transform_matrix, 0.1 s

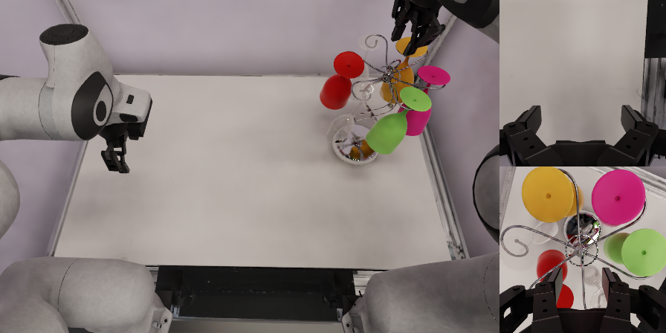R 525 -312 429, 1 1 -100, -93 -36 -2, 42. L 318 304 273, -3 0 -100, -100 3 3, 85. Camera -98 9 947, 50 2 -87, 3 -100 -1
right matrix: 0.364 -0.931 0.015 0.525 -0.932 -0.364 0.008 -0.312 -0.002 -0.016 -1.000 0.429; gripper: 0.042
left matrix: -0.033 -0.999 -0.027 0.318 -0.999 0.033 0.005 0.304 -0.004 0.027 -1.000 0.273; gripper: 0.085

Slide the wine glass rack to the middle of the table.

right matrix: 0.372 -0.928 0.003 0.528 -0.928 -0.372 0.000 -0.314 0.001 -0.002 -1.000 0.427
